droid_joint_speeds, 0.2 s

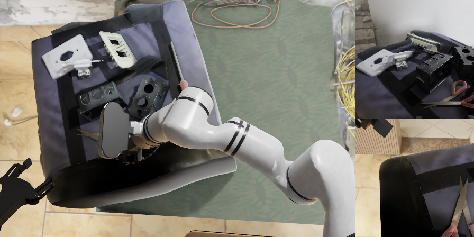R joints 106 114 -103 -40 -100 -71 151, 307 273 381, -3 59 -81, 100 5 0, 43. L joints 24 -78 20 101 70 105 -142, 238 418 473, 75 -31 -58, -38 -92 0, 62. Camera 156 0 1202, 25 17 -95, 4 -99 -16

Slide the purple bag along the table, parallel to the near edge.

[0.11, -0.07, 0.05, 0.03, 0.04, -0.09, 0.02, 0.29, 0.00, 0.00, 0.00, 0.00, 0.00, 0.00, 0.00, 0.00]
